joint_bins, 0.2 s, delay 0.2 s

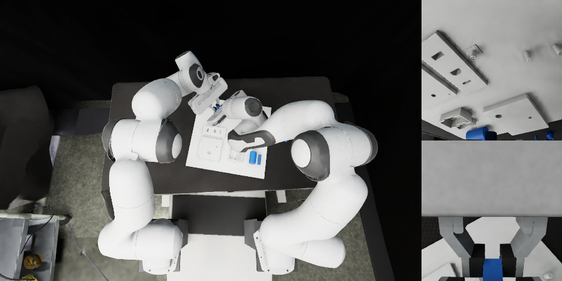R joints -18 31 33 -132 -36 187 42, 551 -9 146, 38 40 -83, 73 -68 0, 33. L joints -3 41 -13 -93 -30 108 0, 568 7 139, -46 -50 -73, 73 -68 0, 11. Camera 48 29 1173, 32 0 -95, 0 -100 0

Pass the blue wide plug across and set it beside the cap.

106 121 147 120 126 122 127 105 128 127 128 128 128 128 128 0
